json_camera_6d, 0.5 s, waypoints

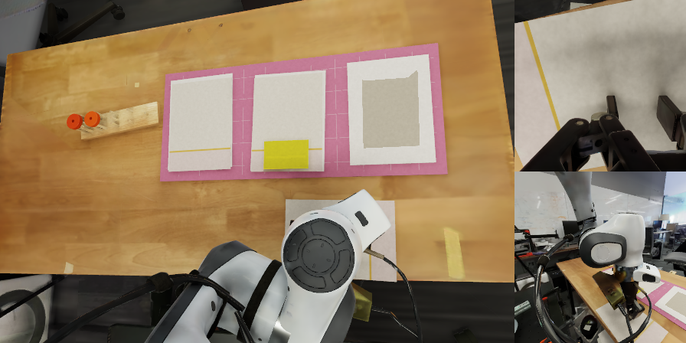R 142 118 668, 24 11 96, -95 -17 25, 37. Camera 706, -26 -15 -95
{"arm": {"position": [0.142, 0.118, 0.668], "rotation": [-0.192, 0.979, -0.066, -0.952, -0.170, 0.254], "gripper": 0.037}}

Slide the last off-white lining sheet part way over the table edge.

{"arm": {"position": [0.095, 0.155, 0.675], "rotation": [-0.237, 0.968, -0.086, -0.946, -0.210, 0.246], "gripper": 0.036}}
